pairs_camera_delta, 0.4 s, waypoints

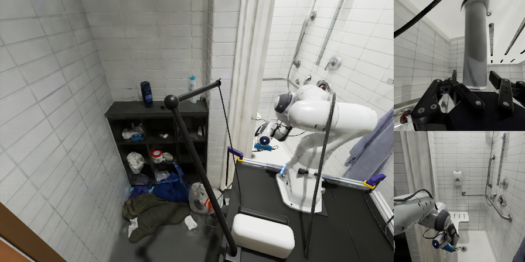R 581 35 1567, 32 -10 94, -94 -20 29, 73. Camera 1121, 0 -81 -58

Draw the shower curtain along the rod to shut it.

position x=-7 y=+9 z=-75 rotation rx=-3.6 ry=+0.4 rz=+2.5 grip=-1
